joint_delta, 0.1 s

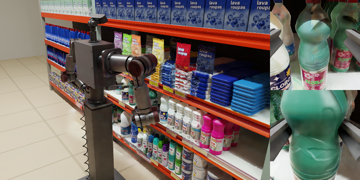R joints 97 -83 -131 -72 73 -27 -54, 401 -86 172, 87 49 -9, 49 -87 -1, 63. L joints 97 86 -21 -81 92 82 -110, 359 236 204, 100 -5 -8, -5 -100 1, 81. Camera -766 -1443 892, 55 76 -34, 81 -59 0

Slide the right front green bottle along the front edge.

R494499505496501498495460 L501498500499498497501501
